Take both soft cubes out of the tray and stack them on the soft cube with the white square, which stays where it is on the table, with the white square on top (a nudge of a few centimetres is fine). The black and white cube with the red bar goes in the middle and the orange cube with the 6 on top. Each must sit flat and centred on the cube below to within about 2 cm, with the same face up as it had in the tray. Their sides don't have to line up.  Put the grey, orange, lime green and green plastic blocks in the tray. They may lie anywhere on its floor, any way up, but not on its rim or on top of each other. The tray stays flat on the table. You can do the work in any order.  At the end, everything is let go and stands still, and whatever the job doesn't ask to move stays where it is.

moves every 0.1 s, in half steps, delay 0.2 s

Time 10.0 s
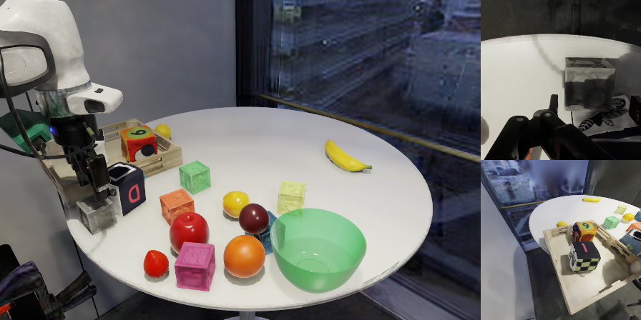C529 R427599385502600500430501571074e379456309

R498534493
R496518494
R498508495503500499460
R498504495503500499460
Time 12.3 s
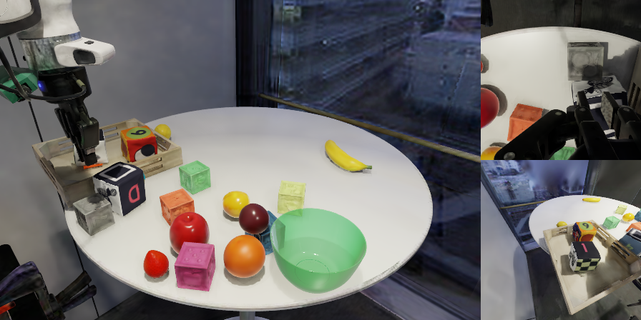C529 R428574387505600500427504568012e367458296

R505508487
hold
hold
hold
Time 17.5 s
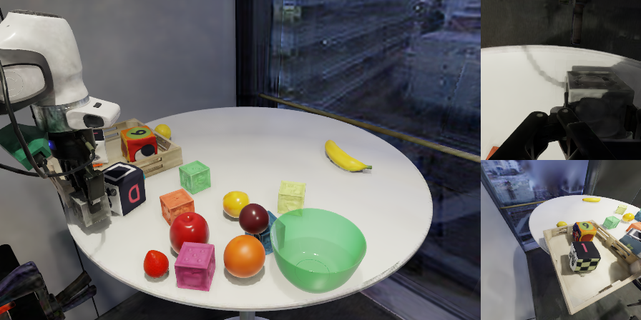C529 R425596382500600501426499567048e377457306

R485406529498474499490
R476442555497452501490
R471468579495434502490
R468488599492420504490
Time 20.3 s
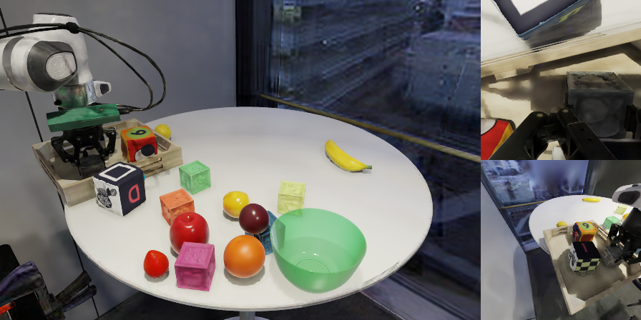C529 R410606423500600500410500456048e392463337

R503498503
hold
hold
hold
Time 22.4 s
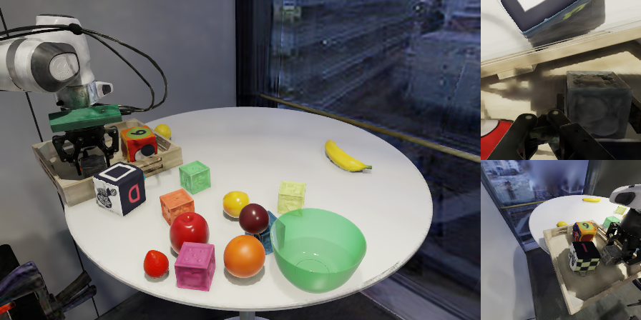C529 R411606423500600500410500456072e392463337

R492404504
R487372519502500501500
R467374561502502501514
R452392597503504503514
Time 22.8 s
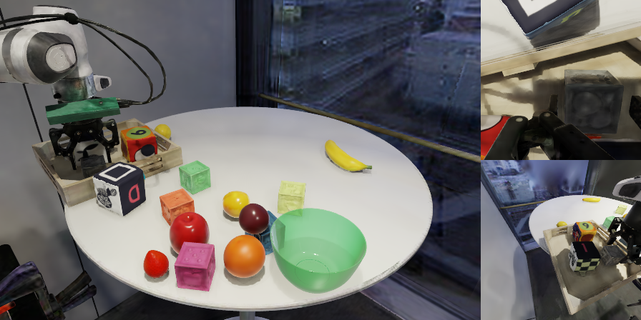C529 R410598423500600499410500456075e390461334

R438434629501506503512
R432472648501508504500
R444516626499508504500
R459546600497508503500
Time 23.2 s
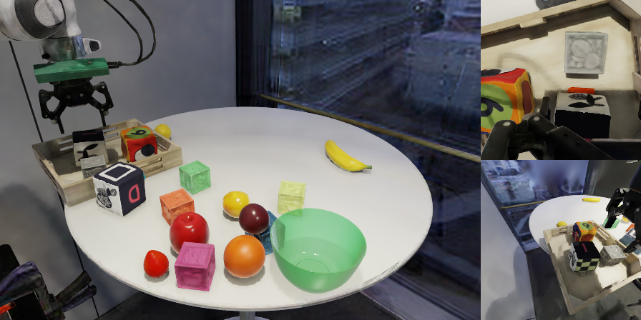C529 R405583434501600501410502456089e388460331

R481550563497506503500
R492536540497504501500
R498516529
R500504523
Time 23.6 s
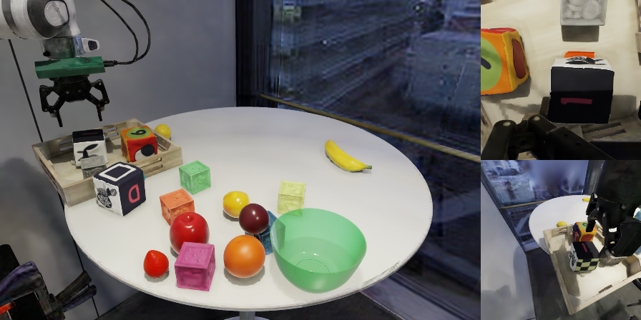C529 R398588446499600500409499458089e390464341

R499500521
R498500516
R497504514
R497506509
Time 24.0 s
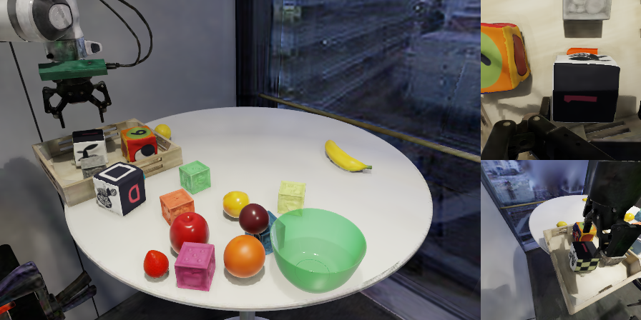C529 R399587448499600500409499459089e391466343

R500506506
R501504503
hold
hold
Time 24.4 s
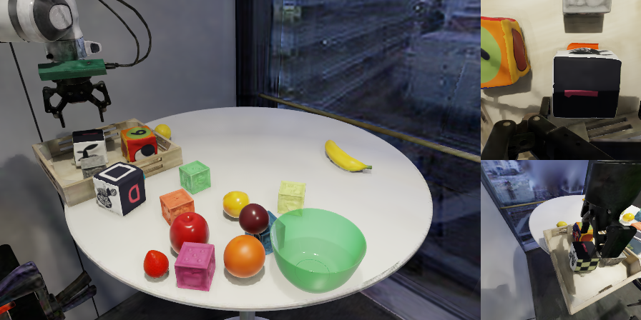C529 R398588449500600500409500459089e391466344

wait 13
R500516500500502500500
R501534503
R501548503
R501562504500504500500
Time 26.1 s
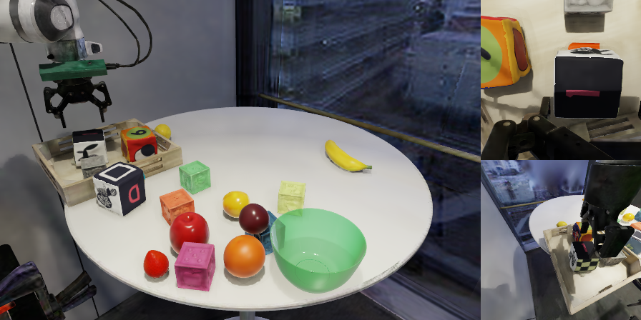C529 R398589449500600500409500460089e391467345

R501562504
R498558506
R499548504
R497540501
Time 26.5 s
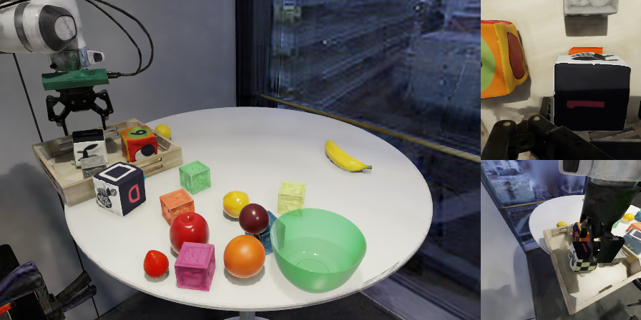C529 R398595449500600499408499460089e392468347

R497530501
R499522502
R499516502
R499512504
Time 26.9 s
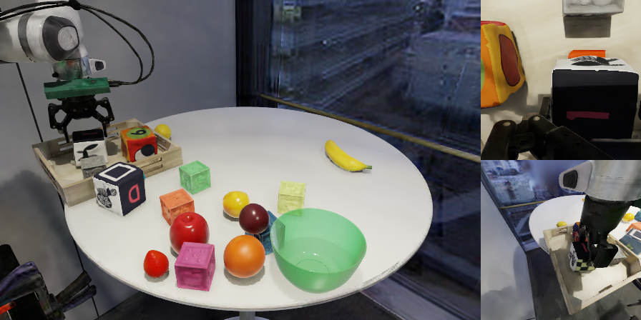C529 R398599449500600499408499460089e393469349

R499512504
R499512504
R499512502
R499510502
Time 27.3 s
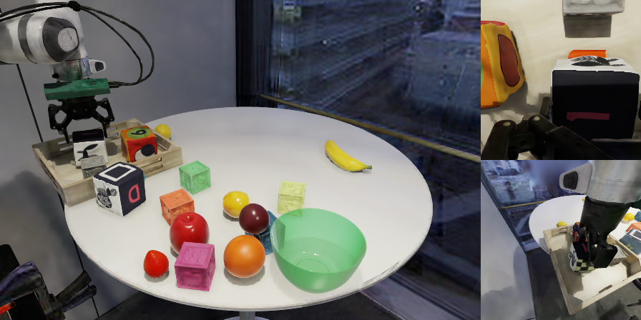C529 R398599449500600499408500461089e393470349

R499506502
hold
hold
hold
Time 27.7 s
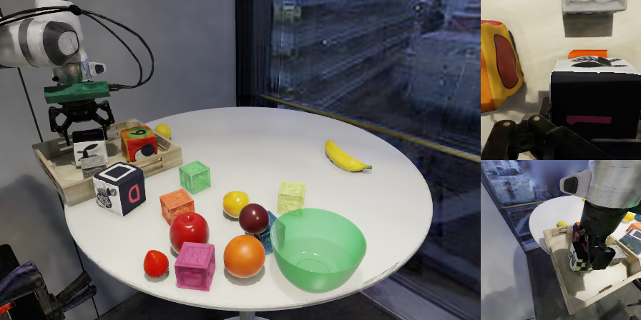C529 R398601449500600500408500461089e393470350

hold
R502498501500500500460
R502498501500500500460
R502498501500500500460
R500498500500500500460
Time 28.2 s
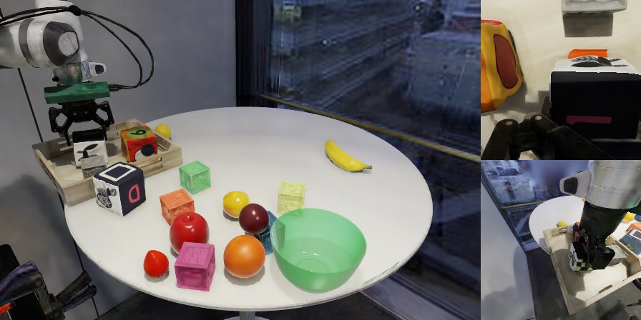C529 R398601449500600500408500461077e393470350

R500498500500500500460
R500498500500500500460
R499474496500500500460
R500450489
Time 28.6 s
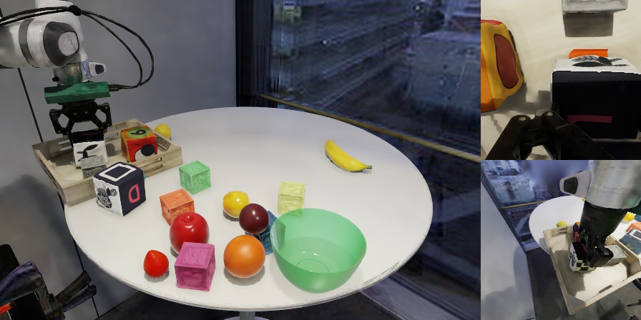C529 R398601449500600500408500461071e393470350

R504404484
R504364476
R519352454
R532358435
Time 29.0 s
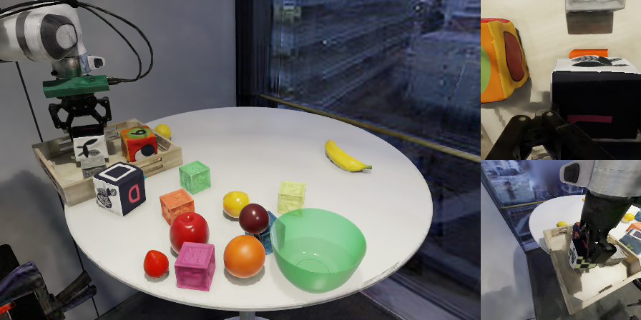C529 R399593449501600501408502462071e391467345

R558392398496496505490
R578426367496496505490
R594462341496496505490
R600484330496496505490
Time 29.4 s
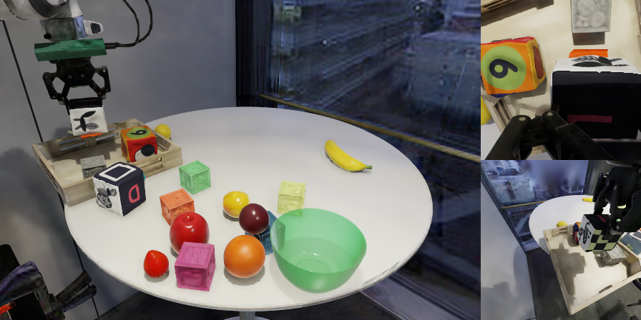C529 R405575443502600502407502463071e388461334

R597494327498496506490
R594496330500494506490
R573500358502494507490
R556504386502494505490
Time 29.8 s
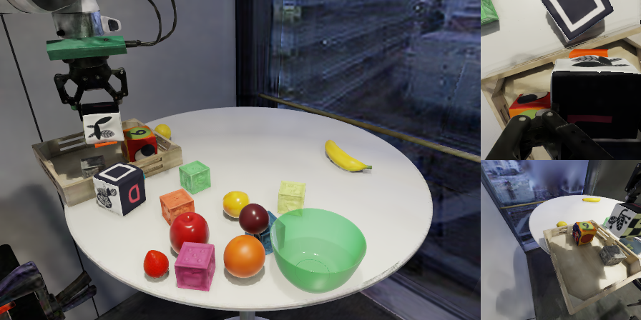C529 R425572419502600499407501463071e385457319

R530520424503496503490
R515536452505494504490
R501544473505494504490
R497546484503494503490
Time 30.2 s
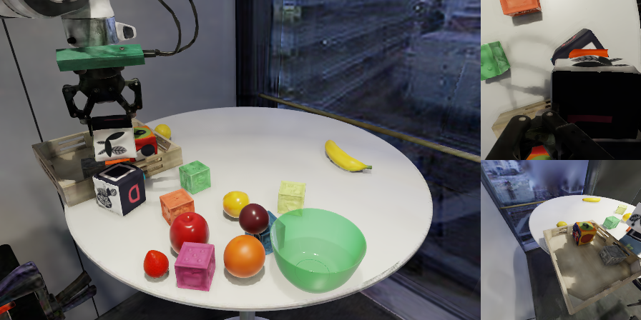C529 R434574405501600498407500463071e383456311

R495538490503496503490
R496532492
R498522495
R497512497
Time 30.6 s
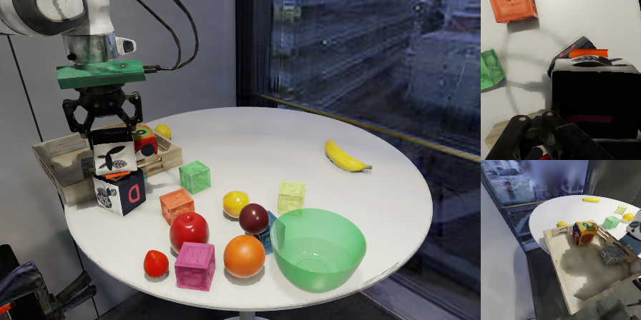C529 R434580402501600499407500463071e384456311

R498506499
hold
hold
hold
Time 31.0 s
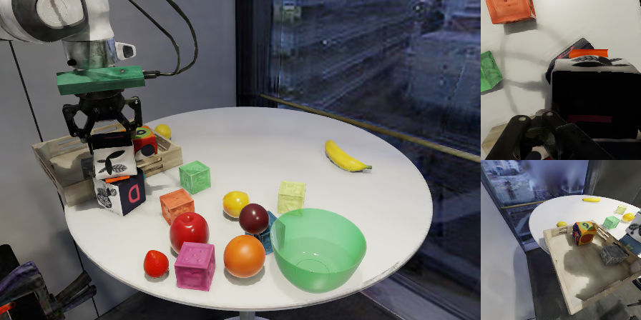C529 R433581402501600499407500463071e384456312

hold
hold
hold
hold
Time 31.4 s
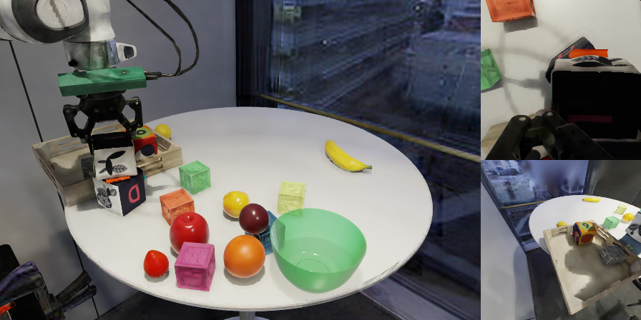C529 R434581402500600500408500461071e384456312

hold
hold
hold
hold
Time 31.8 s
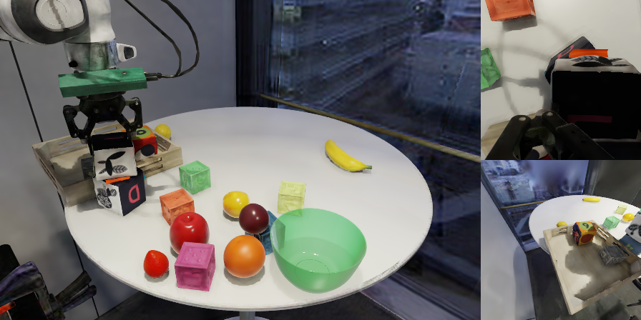C529 R433582402499600500408499461071e384456312

R500500500500500500517
R500500500500500500517
R500500500500500500517
R500500500500500500512
R499474496
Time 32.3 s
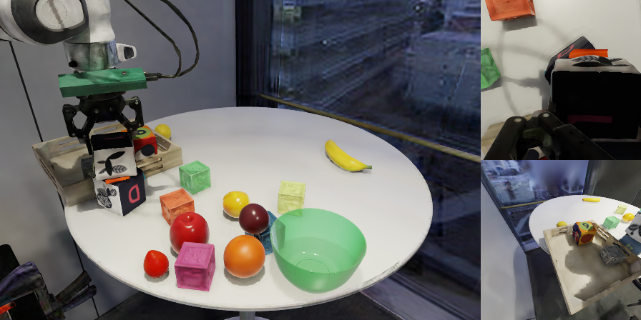C529 R433582402499600500408499461081e384456312

R497450490
R502414488
R508382484
R537386479497494501486
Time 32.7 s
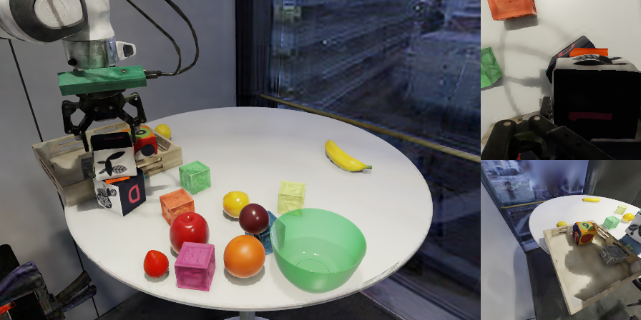C529 R434579402500600501408500461088e382456310

R565404473497488501486
R610458455497482501488
R645502440495476502500
R654560434493476502500
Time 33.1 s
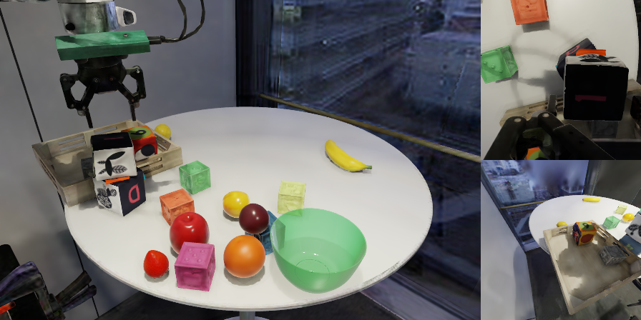C529 R439565400500600503409502458075e380456305

R649600441491476501500
R616632461492480499500
R585648476492484499500
R547630487492488499500
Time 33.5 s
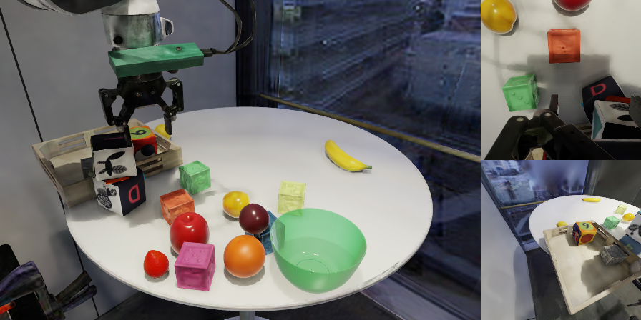C529 R459572390499600503414501448074e386456308

R520606492494492500500
R508562496
R504526499
R504504501
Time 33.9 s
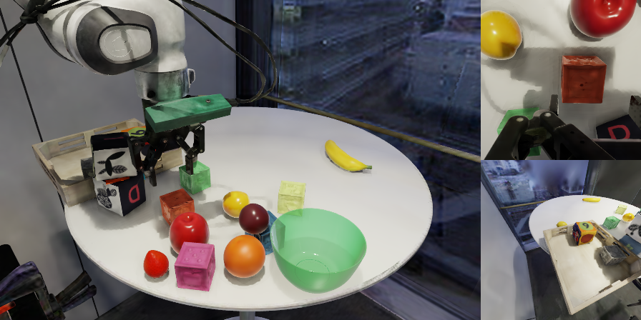C529 R466591387499600500417499444074e396458319

R504494501
R502494501
R502494501
R502494501
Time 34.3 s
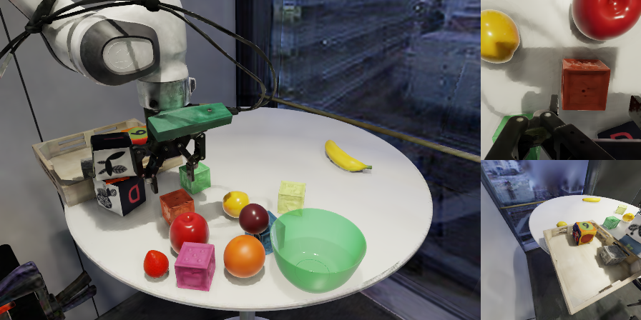C529 R467594387499600500418499443074e398459321

R502496501
hold
hold
hold
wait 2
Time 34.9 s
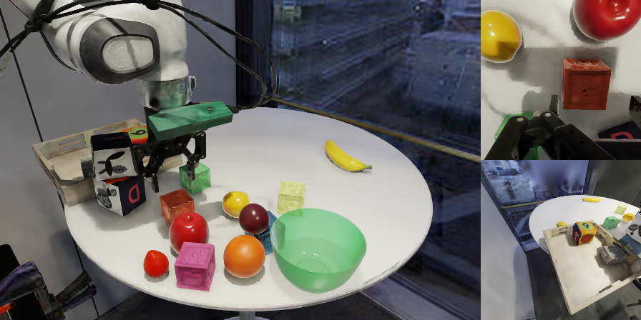C529 R467593387499600500418499443074e398459321

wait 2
R503524503
R504550506500502500500
R504570506
R504584506
R501578504
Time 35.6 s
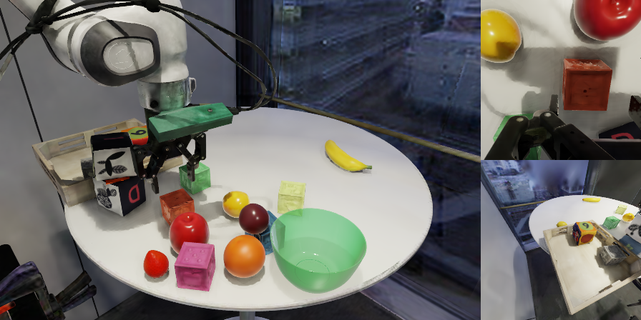C529 R467595387499600500418499443074e399459322

R497562503
R495542502
R492526504
R492516504504502499460
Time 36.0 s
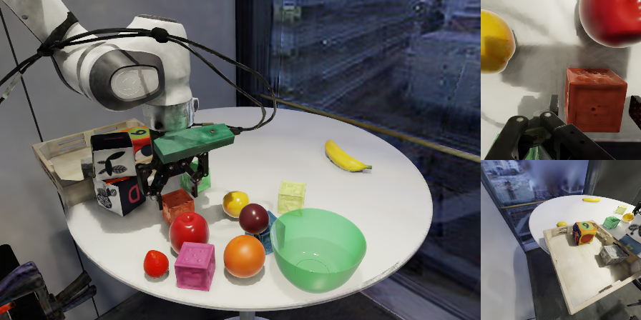C529 R468605387499600499418499443074e403462328

R492512504504502499460
R490512503504502501460
R490512503502502501460
R490512503502500501460
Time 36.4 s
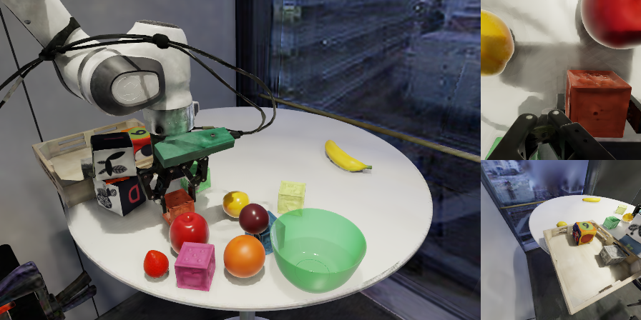C529 R468606387500600499418499443053e404462329

R491512501502500501460
R491512501502500501460
R491512501502500501460
R491512501
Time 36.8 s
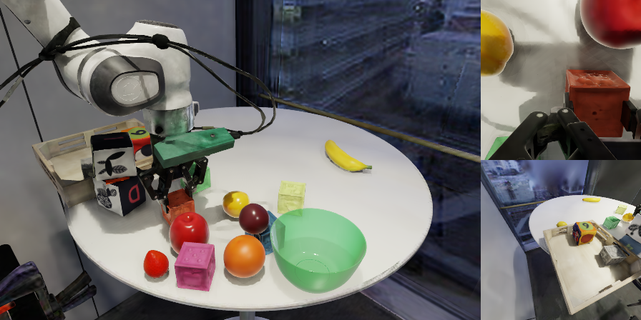C529 R468606387500600499417499444048e403462328

R491512501
R488488498
R485466495
R483420494
R482378491
R483340489
R487320489
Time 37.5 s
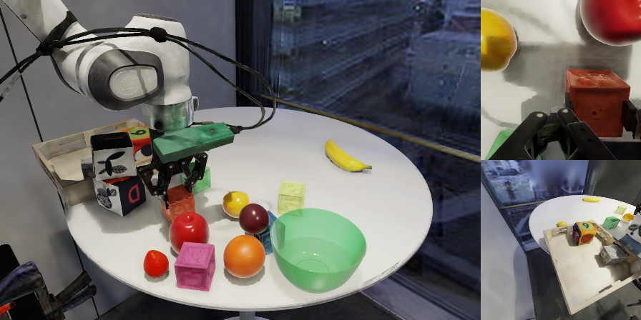C529 R467600388499600500418499443048e400460324

R491316488
R494322487
R489354494496506499490
R482382504496506499490
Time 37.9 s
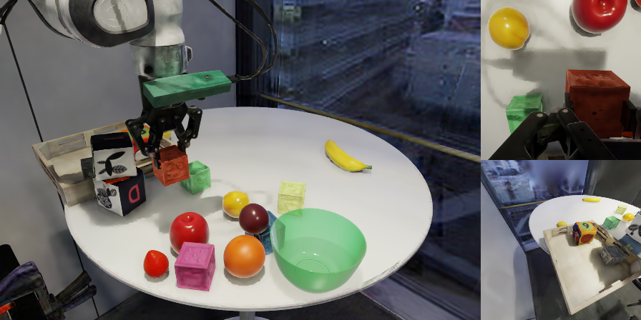C529 R466573388499600502419500442048e390457312

R456420527494508500490
R432446548494510500490
R400472576494512500490
R378486596494512500490
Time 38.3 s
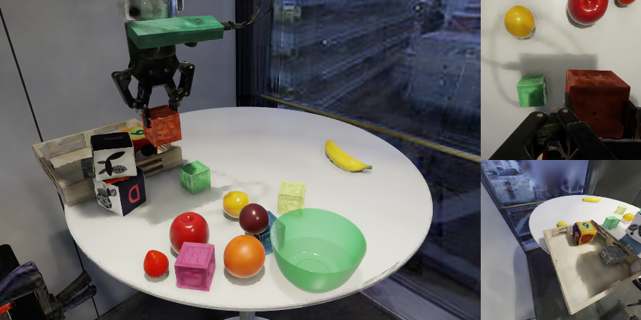C529 R462558391499600503418501443048e384456306

R364492606496514501490
R358494610495514502490
R360504611497516503490
R364514612497516503490
